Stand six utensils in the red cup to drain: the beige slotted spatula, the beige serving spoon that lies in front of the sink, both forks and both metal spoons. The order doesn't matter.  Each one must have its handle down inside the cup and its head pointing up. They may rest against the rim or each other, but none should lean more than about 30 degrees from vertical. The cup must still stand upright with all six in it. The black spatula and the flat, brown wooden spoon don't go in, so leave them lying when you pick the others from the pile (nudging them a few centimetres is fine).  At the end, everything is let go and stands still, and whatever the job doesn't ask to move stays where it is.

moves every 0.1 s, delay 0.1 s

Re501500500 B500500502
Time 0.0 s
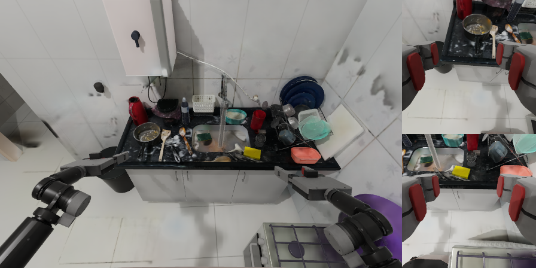C548 R600688361499567574600503498105e604625224 L394689384498568573600500502105e392623248 E500548

R496503497499502504500e501500500 L501494504
R497505495497504507500e503500501 L500494504
R498506494496506508500e505500503 L500496503
R499506493496508510500e507499503 L500498502
R500509490494509512500e509499503
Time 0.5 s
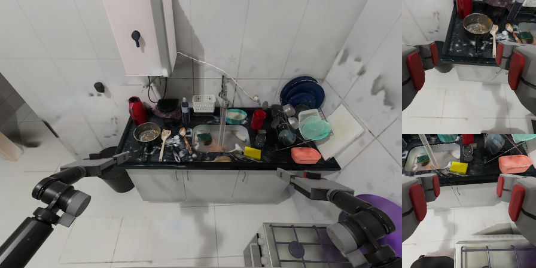C548 R603691358500571571599511489106e607625225 L394689384498568573600500502106e392623248 E500548

R500510488493511513500e510499505
R500510486493513514500e511498505
R500511484492513514500e513497505
R501510482491514515500e514497507
R500509480490516515500e515496508
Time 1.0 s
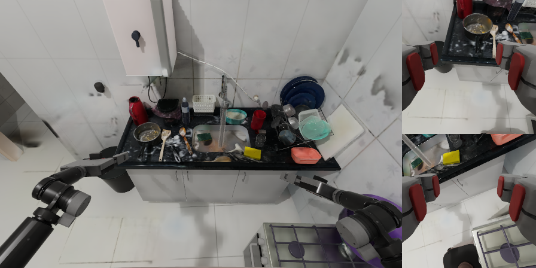C548 R606696350498579561588531463106e613624228 L394689384498568573600500502106e392623248 E500548

R500509478489517515500e515496509
R500508476488518514500e515495509
R500507473488519513500e516494509
R500505472488518513500e517493507
R500504469487518512500e516492509
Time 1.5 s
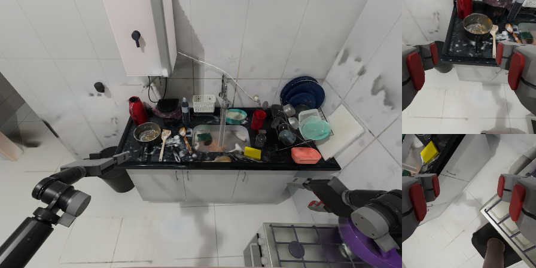C548 R609700337495590544558539428106e622621233 L394689384498568573600500502106e392623248 E500548

R501503468487519510500e516492509
R501501467487519508500e516491508
R502499466487519507500e515491509
R503497466487518506500e514491508
R504495466488517505500e514491508
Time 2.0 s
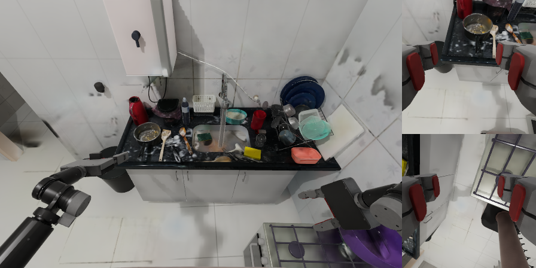C548 R612701319493597523519524405106e631616237 L394689384498568573600500502106e392623248 E500548

R505494467488517503500e513490507
R505494467488516501500e512491508
R506493470490514501500e511491505
R506492471491513500500e510492504
R506492473491511499500e509492504
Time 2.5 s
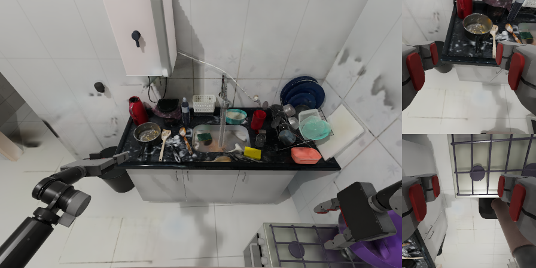C548 R618697302495600505487504401106e638610241 L394689384498568573600500502106e392623248 E500548

R504493477493509499500e507493504
R503494481494508499500e506495502
R502495484495507500500e504496502
R500496488497505500500e503497500
R497499492498502500500e502499500
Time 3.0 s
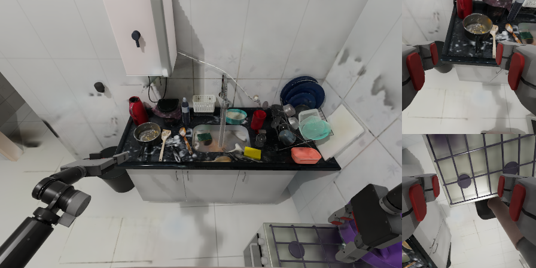C548 R623692292498600494470494405106e641607243 L394689384498568573600500502106e392623248 E500548

R495501496e500500501
R495501497
R495501497
R494502497
R496501499
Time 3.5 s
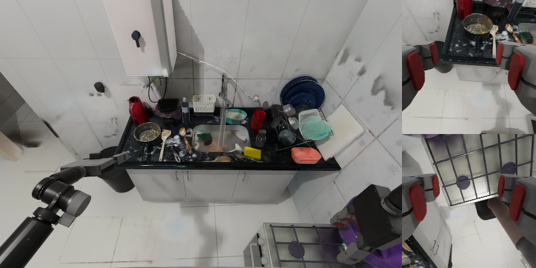C548 R623692291499600493469493405106e642606243 L394689384498568573600500502106e392623248 E500548

R498500499
hold
B504502502
B509505504
B513507505
B516509506
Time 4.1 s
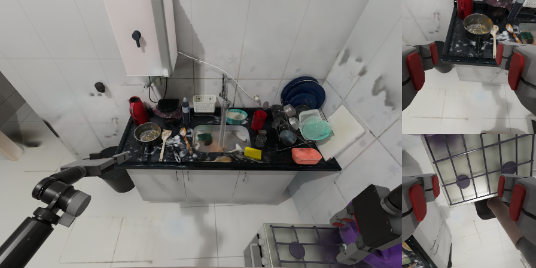C548 R622692291498600493469493405106e642606244 L394689384498568573600500502106e392623248 E500548

B517510507
B517510507
B517510507
B517510507
B517510507
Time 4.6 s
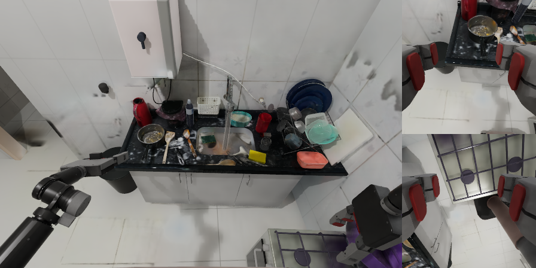C548 R624692294498600493469493405106e643606247 L395689387498568573600500502106e393623251 E500548

B517509507
B517509507
B517509507
B517510507
B517510507
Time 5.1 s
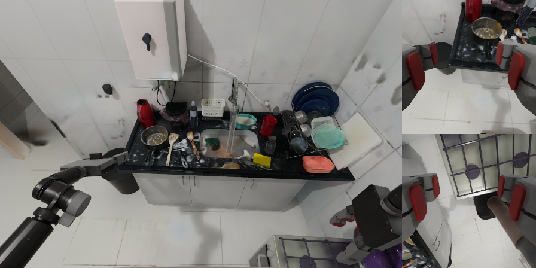C548 R623691297499600493471493404106e644606250 L393688383496568573600500505106e394622248 E500548

B517510507
B517510507
B516510507
B516510507
B517509507
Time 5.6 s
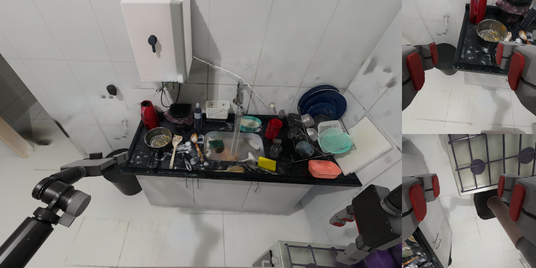C548 R626696293498600493470493405106e647610246 L396692382497568573600500504106e397627246 E500548

B517509507
B517509507
B517510507
B517510507
B517510507
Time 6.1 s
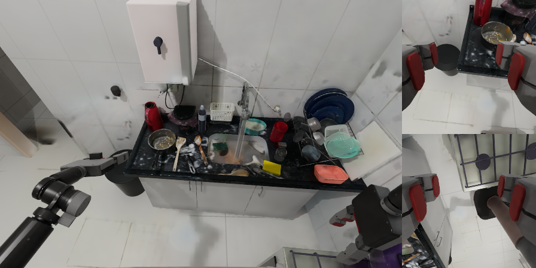C548 R621692291498600493469493405106e641606243 L393688382498568573600500503106e391622246 E500548

B517510507
B517510507
B517509507
B517509507
B517509507
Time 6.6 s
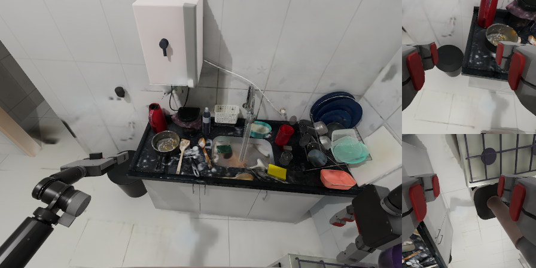C548 R621692295498600493470493405106e642607247 L392689384497568573600500503106e392623248 E500548

B517510507
B517510507
B517510507
B517510507
B517509507
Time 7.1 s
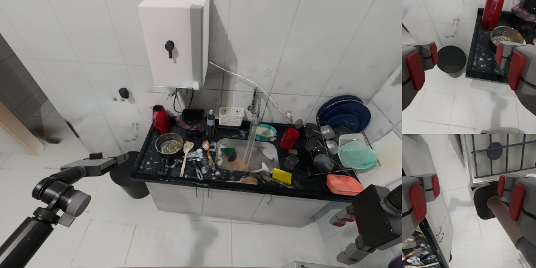C548 R625693293498600493470493405106e646608246 L395690382497568573600500504106e396624246 E500548

B517509507
B517509507
B517510507
B517510507
B517510507
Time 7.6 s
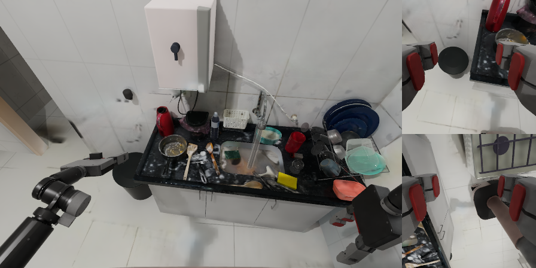C548 R623691296498600493469493405106e643606248 L395688387498568573600500503106e393622251 E500548

B516510507
B516509507
B516509507
B517509507
B517509507
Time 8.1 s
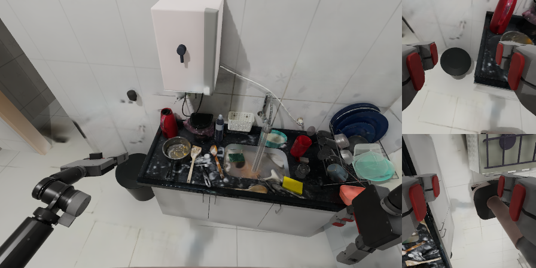C548 R619691295498600493470493405106e639605248 L390687385497568573600500503106e389621249 E500548

B517510507
B517510507
B517510507
B517510507
B517509507
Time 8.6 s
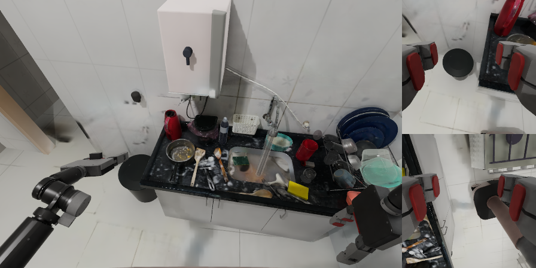C548 R623693294498600493470493405106e644607247 L394689383497568573600500504106e394623248 E500548

B517509507
B517509507
B517509507
B517510508
B517510507
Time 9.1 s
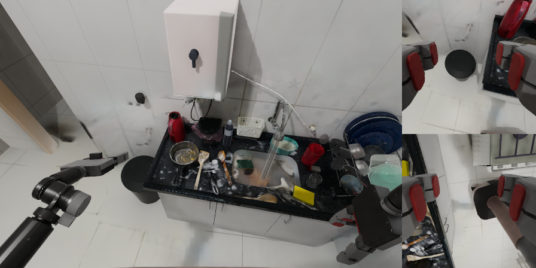C548 R620693294498600493470493405106e641608247 L391690384498568573600500503106e391624248 E500548

B517510507
B517510507
B517509507
B517509507
B517509507
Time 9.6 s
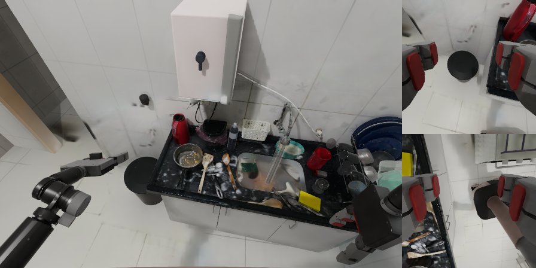C548 R623690295498600493471493405106e644605248 L393687383497568573600500504106e394621247 E500548

B517509507
B517510507
B517510507
B517510507
B517509507
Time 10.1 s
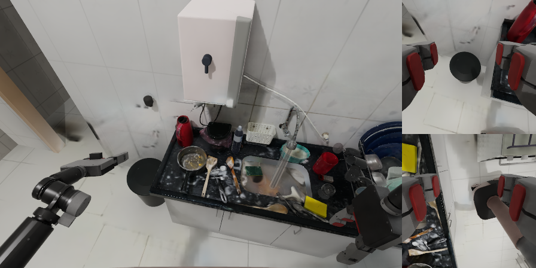C548 R624688297498600493470493405106e644603250 L395685387497568573600500503106e394619251 E500548

B517509507
B517509507
B517509507
B517510507
B517510507
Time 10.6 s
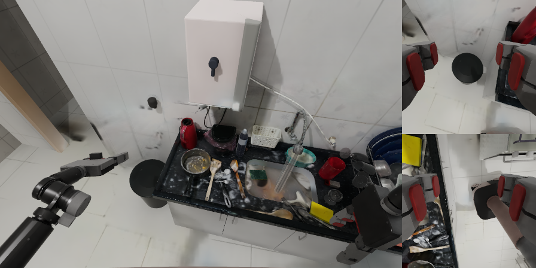C548 R622689294498600493469493405106e642604246 L394686385498568573600500503106e392620249 E500548

B517510507
B517509507
B517509507
B517509507
B517509507
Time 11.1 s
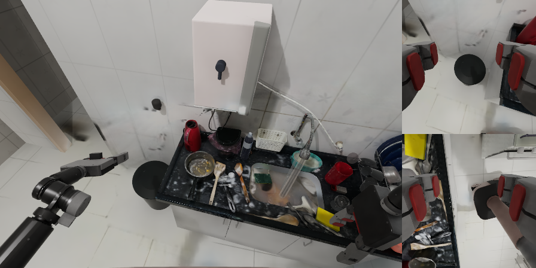C547 R622690296498600493470493405106e642605249 L392687385497568573600500504106e392621249 E500548

B517509507
B517510507
B517510507
B517510507
B517509507
